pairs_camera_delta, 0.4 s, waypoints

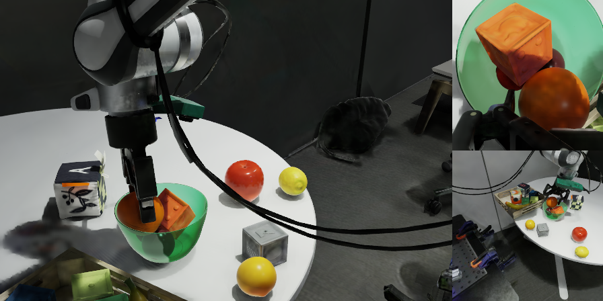R -130 101 889, 10 97 22, 32 18 -93, 88. Camera 576, 0 -89 -45

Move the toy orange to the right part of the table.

position x=-3 y=+2 z=+2 rotation rx=+1.1 ry=-0.4 rz=+0.6
